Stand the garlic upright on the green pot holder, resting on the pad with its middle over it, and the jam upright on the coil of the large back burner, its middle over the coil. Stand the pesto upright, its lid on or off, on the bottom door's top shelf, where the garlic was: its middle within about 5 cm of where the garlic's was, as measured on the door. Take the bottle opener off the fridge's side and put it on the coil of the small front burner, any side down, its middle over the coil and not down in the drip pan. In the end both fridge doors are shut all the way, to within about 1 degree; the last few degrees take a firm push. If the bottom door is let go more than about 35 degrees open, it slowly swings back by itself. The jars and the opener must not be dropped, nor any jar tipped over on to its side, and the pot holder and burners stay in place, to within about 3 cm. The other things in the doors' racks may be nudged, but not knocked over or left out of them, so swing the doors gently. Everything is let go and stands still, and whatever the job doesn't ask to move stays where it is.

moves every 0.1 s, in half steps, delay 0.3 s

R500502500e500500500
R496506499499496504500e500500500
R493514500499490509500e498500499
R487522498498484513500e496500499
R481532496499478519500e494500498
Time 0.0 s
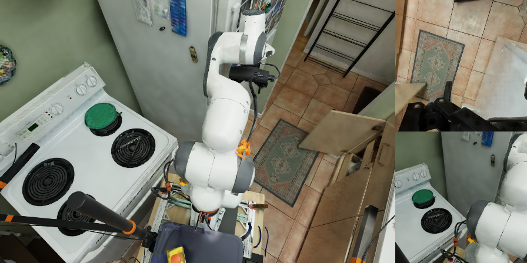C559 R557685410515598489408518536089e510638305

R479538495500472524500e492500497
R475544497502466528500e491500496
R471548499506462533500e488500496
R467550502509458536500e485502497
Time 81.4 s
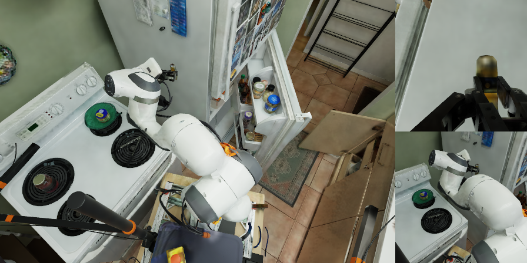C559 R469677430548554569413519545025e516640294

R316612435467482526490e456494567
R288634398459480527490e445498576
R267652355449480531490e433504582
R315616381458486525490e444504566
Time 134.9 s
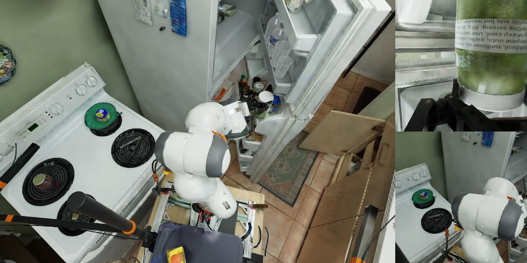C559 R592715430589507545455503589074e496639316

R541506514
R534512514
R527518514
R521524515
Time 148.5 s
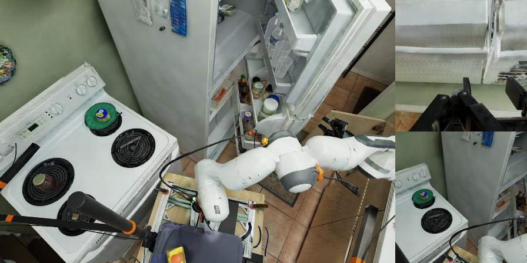C559 R650720397445514583495401514050e578671323

R445490515516504501500
R440486502512504501500
R426482497510504500500
R412482497508502499500
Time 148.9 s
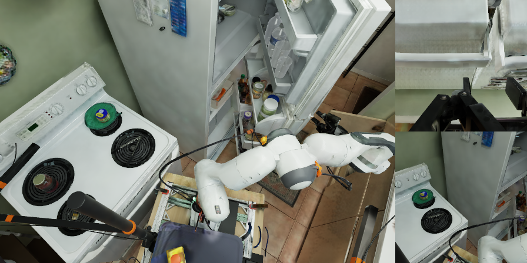C559 R644720405443505582499400505050e577671325

R392484498507500500500
R375490501
R390492501
R387494504504498498500
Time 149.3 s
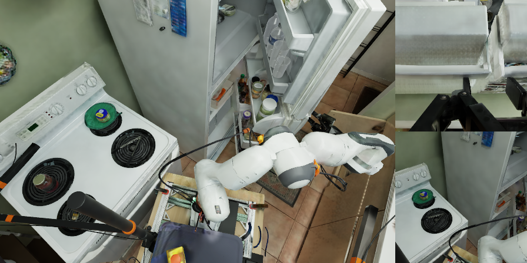C559 R638720404443502582500400503050e573666325

R387496504
R408500502
R404502504501502496500
R402504507499502494500
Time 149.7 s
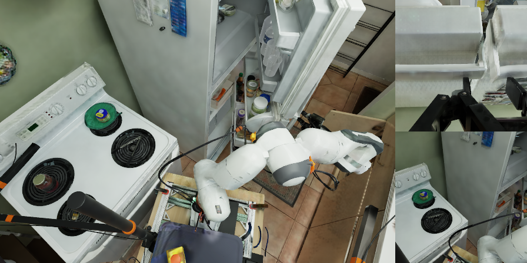C559 R624719404440500580501400501050e566659325

R417504508499502494500
R410504510500502493500
R403504513500502493500
R416506512500502493500
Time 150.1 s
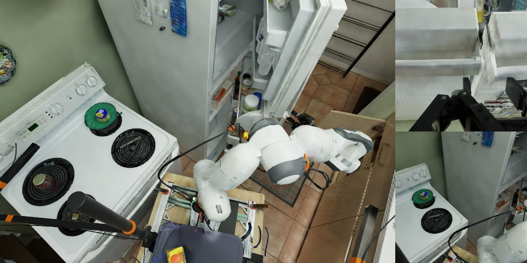C559 R612718404438499578502400500050e560654325

R408506514500502493500
R401506516500502493500
R416508515500502493500
R410508517499502494500
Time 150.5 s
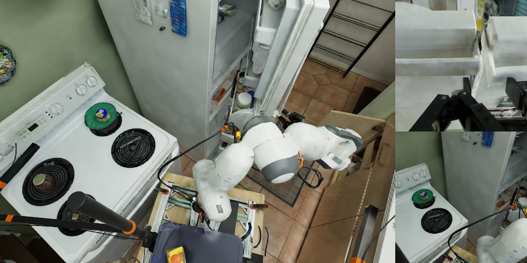C559 R601718406436498577503400500050e554650324

R404508518497502493500
R420508517499502492500
R409506522500502493500
R401506526500502493500
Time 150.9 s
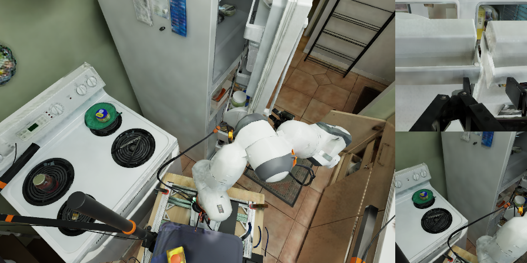C559 R590718407434498575503400500050e547646324

R415506524502502494500
R409506529502502494500
R407504532501504496500
R427504527501506496500
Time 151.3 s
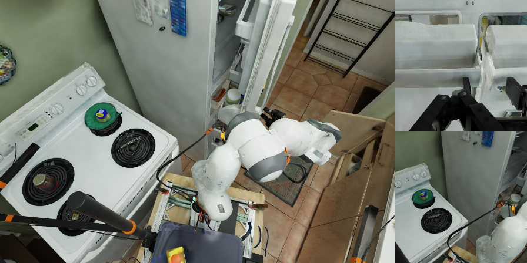C559 R579718410432499574502400501050e541643323

R426504529502506494500
R424504532502506494500
R413504537503504495500
R399504544
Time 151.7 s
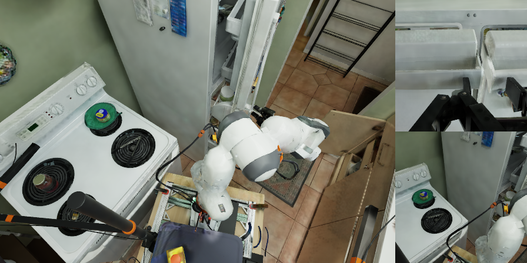C559 R568718413430500572502400501050e535641323

R388504549503498495500
R384504551502498494500
R407504542502498494500
R414504540
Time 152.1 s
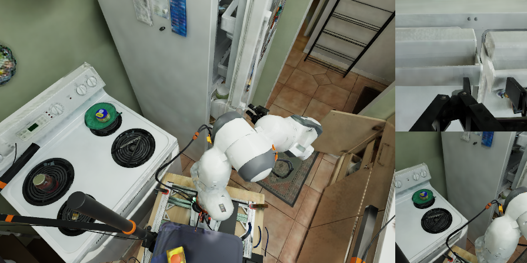C559 R561718415431499572502400501050e531640322

R427504535
R451504524501504496500
R454504524501504496500
R452504523
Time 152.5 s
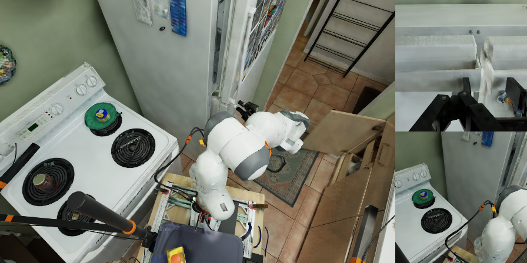C559 R550718420428499570502400501050e526639322

R451504524
R448504525
R447504527
R447504527
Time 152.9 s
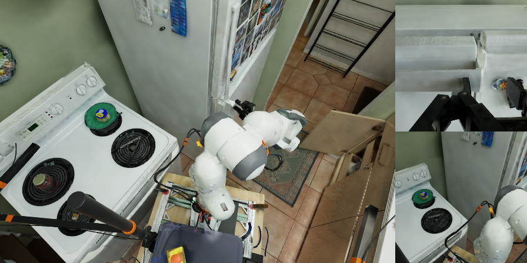C559 R547718422428500570501400501050e524639322

R454504524
R458504522
R466504518
R476506513501506496500
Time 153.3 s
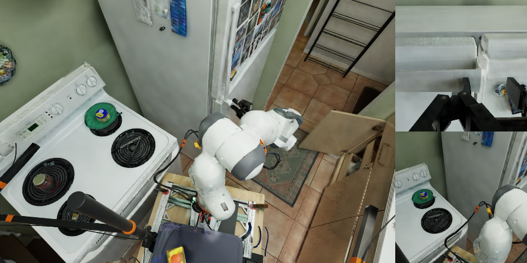C559 R543718424428499569502400501050e523639321

R489506509501508496500
R495506507501508496500
R498506506501508496500
R498506506501508496500
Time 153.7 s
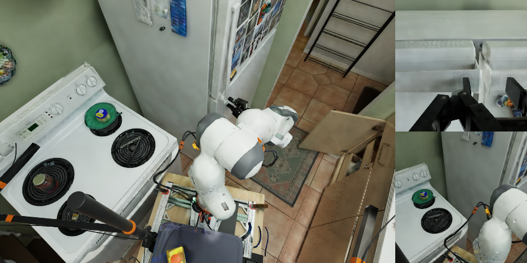C559 R538718425426499567502400501050e521639322

R498506506501508496500
R497504505502508497500
R496502502502506497500
hold
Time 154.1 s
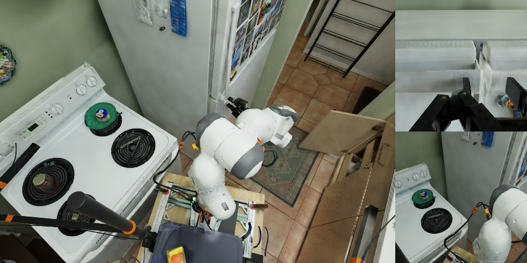C559 R538718426427499568502400501050e521638322

hold
hold
hold
hold
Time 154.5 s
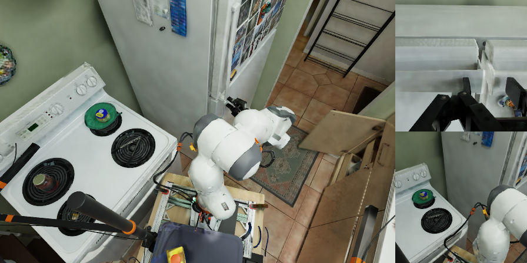C559 R538719426429500570500400500050e519638321

hold
R519500484499498502538
R533500470499498502538
R542500461499498502535
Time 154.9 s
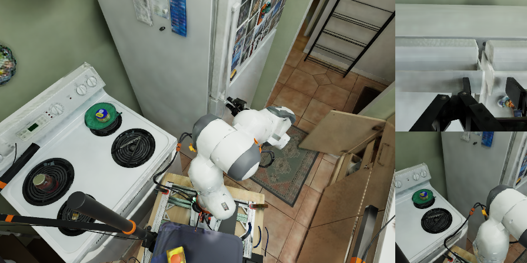C559 R538719426429500570500400500050e519638320

R534500462499496502526
R528498463500494503518
R524498466500492503509
R521498466502492501500
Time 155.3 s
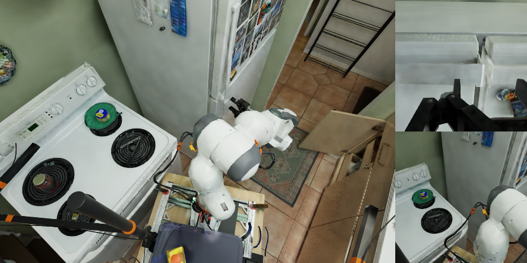C559 R541719424431501572499400500075e519638320

R522498469502492501500
R521498473502492501500
R520498475500492503500
R520498475500492503500
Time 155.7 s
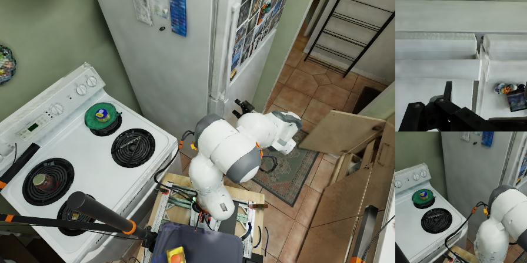C559 R544719420431501573499400500088e520638319

R520498475500492503500
R518500478500492503500
R514500483500492503500
R512500486500490503500
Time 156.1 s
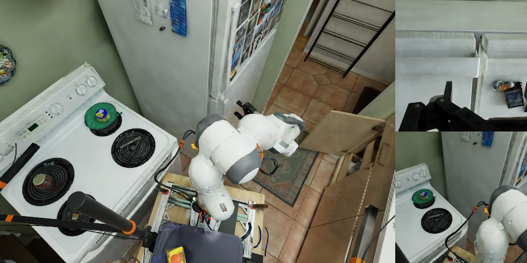C559 R546719418431501573499400500088e520638319

R509500487500490503500
R508500489500490503500
R508500489500492503500
R510502492500494503500
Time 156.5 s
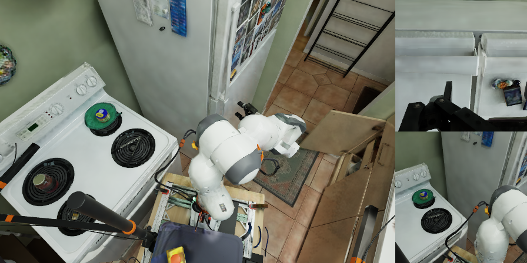C559 R547719417432501573499400500088e520638319

R508502496
hold
hold
R496498502
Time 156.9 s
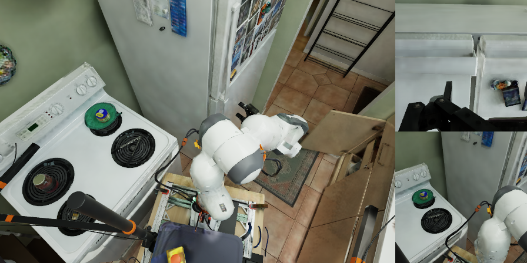C559 R548719416430500571500400500088e522638319

R494498501
R494498501
R496498499
hold
